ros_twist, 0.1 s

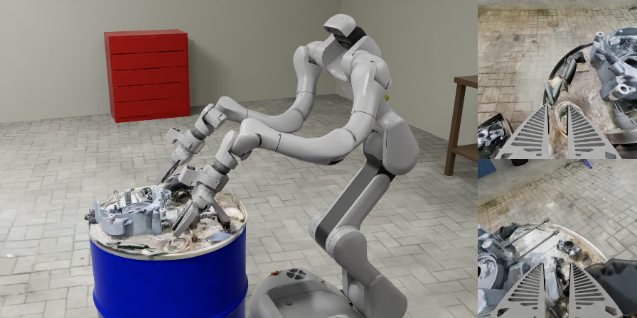R 659 -198 85, 58 -24 -78, -58 -80 -18, 47. L 694 214 79, 57 -9 -81, -15 -99 0, 34. Camera 1021 1686 865, -32 -88 -34, -94 34 0

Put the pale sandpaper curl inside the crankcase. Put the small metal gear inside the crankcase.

right_twist: {linear: {x: 0.023, y: 0.004, z: -0.018}, angular: {x: 0.02, y: 0.01, z: -0.09}}
right_gripper: {position: 0.048}
left_twist: {linear: {x: 0.025, y: 0.009, z: -0.011}, angular: {x: 0.00, y: 0.09, z: 0.00}}
left_gripper: {position: 0.031}
